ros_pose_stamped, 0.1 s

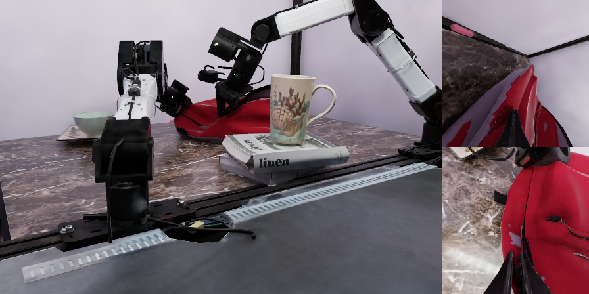R 371 8 92, 54 12 -83, 43 -89 15, 15. L 590 -3 83, 36 -86 -35, -22 -45 87, 0. Camera -552 563 269, 83 -49 -25, -51 -86 -1
right_pose: {position: {x: 0.3712, y: 0.0081, z: 0.0919}, orientation: {x: 0.929, y: 0.233, z: 0.288, w: 0.007}}
right_gripper: {position: 0.0147}
left_pose: {position: {x: 0.5904, y: -0.0028, z: 0.0829}, orientation: {x: 0.823, y: 0.006, z: 0.217, w: 0.525}}
left_gripper: {position: 0.0000}

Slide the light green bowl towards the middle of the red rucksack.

right_pose: {position: {x: 0.3602, y: -0.0024, z: 0.0946}, orientation: {x: 0.934, y: 0.238, z: 0.264, w: 0.026}}
right_gripper: {position: 0.0148}
left_pose: {position: {x: 0.5836, y: -0.0089, z: 0.0803}, orientation: {x: 0.825, y: 0.003, z: 0.205, w: 0.527}}
